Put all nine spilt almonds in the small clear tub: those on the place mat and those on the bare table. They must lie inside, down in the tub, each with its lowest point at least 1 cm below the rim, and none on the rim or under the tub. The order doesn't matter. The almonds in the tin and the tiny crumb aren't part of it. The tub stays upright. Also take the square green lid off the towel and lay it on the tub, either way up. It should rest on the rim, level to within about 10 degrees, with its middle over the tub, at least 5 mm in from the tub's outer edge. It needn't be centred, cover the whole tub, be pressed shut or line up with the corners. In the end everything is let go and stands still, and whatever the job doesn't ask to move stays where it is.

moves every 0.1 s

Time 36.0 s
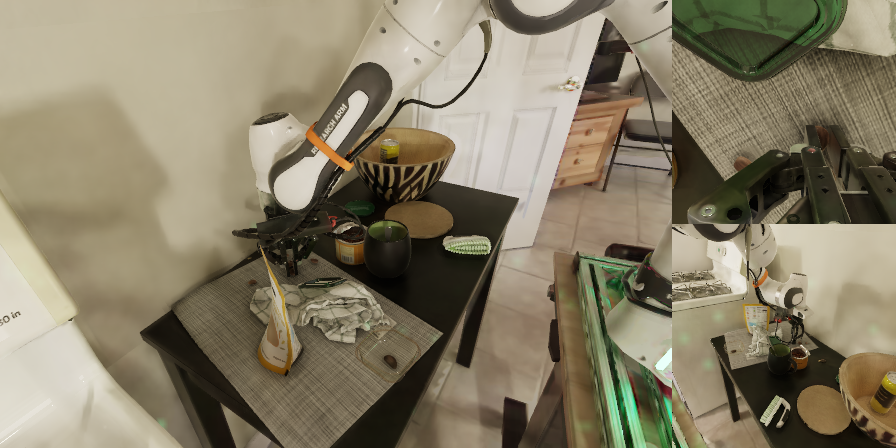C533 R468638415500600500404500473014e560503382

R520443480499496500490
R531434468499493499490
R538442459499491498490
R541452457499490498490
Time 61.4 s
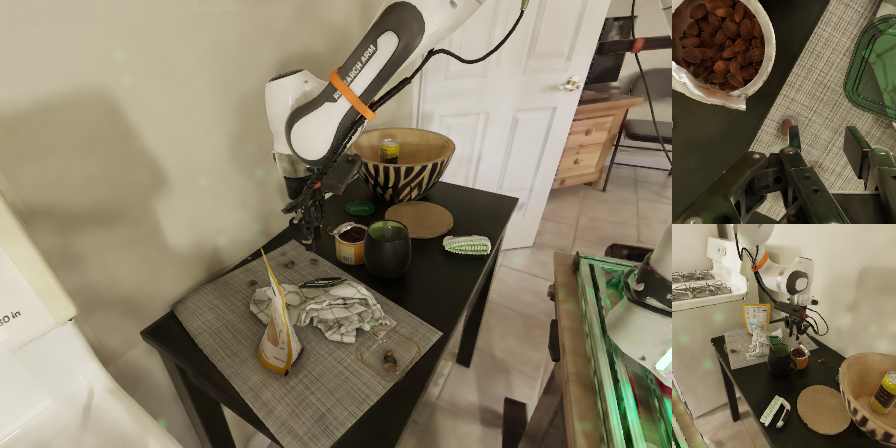C533 R482623419507600497470499405039e570492384

R492521517501495498500
R495520511501496498500
R496517509501496498500
R496514508502496499500
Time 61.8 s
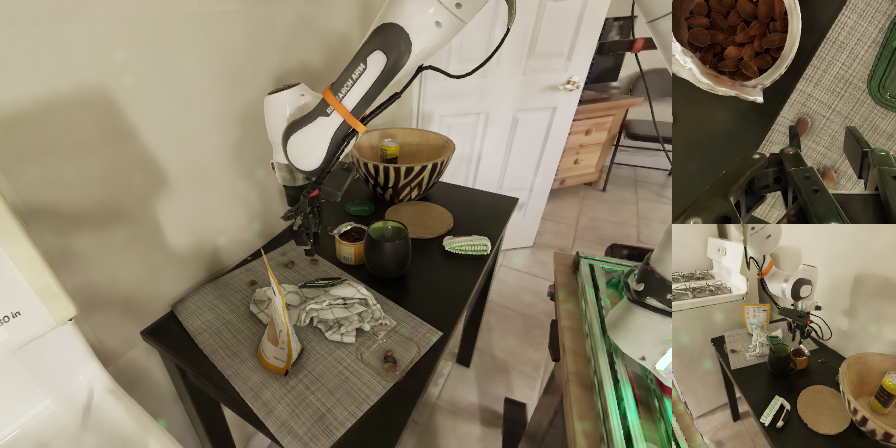C533 R481629422508600496472498404039e567497387

R496511507502497499500
R497509507502497499500
R497509507502498500500
R497509507502498500500
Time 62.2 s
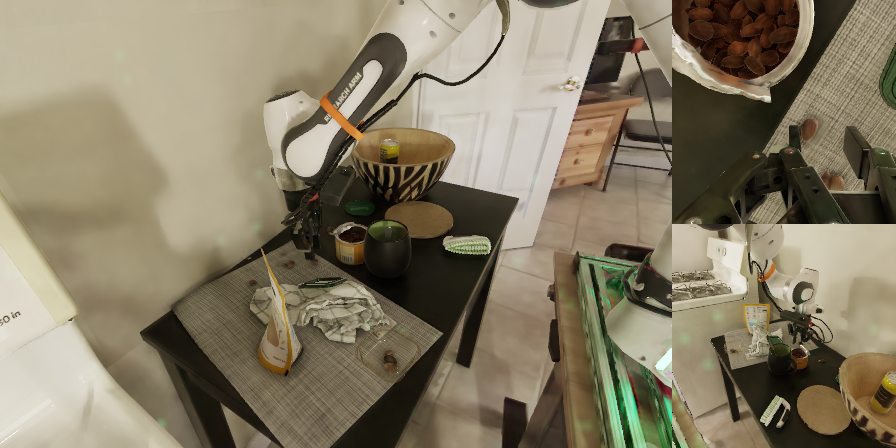C533 R481632423509600496473499404039e566499388

R497508506502498500500
R496506505502497500500
R496503504502498500500
R496501504502498501500
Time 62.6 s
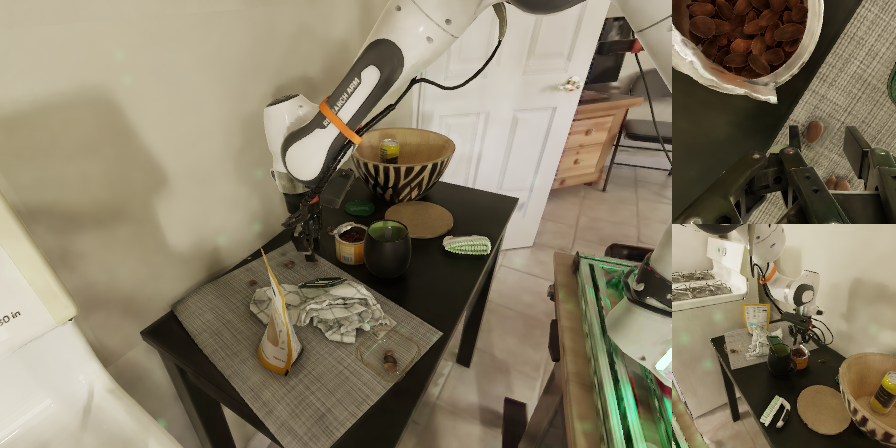C533 R480634424509599496474498404039e565501388

R497500503
R498500503
R498500502
R498500501
